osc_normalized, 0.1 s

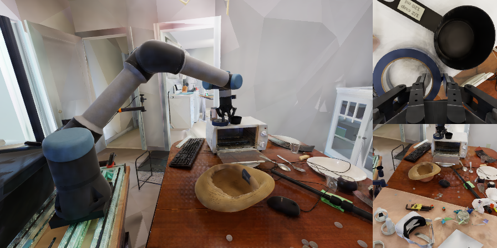R 714 370 234, 5 -5 -100, 66 -74 7, 28. Camera 230 -480 492, 23 93 -27, 97 -26 -5

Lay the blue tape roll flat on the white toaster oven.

[-0.001, 0.001, 0.029, 0.000, 0.000, 0.000, -0.03]
